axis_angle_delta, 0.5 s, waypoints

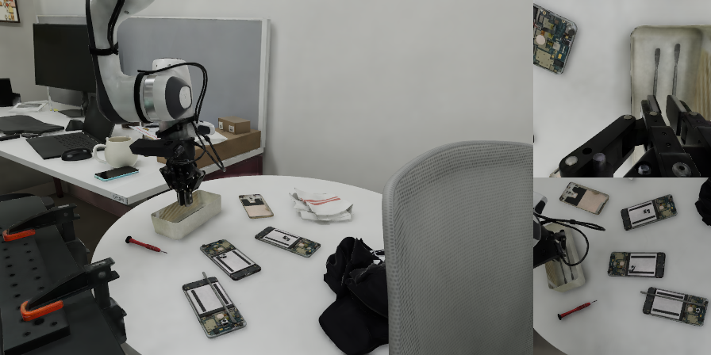R 496 247 72, 3 -9 -100, -40 91 -9, 15. Camera 110 -545 465, 59 72 -35, 78 -62 4

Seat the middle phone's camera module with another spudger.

position: 0.4 0.1 -4.2; rotation: 0.87 -0.23 0.43 0.6; gripper: 1.5
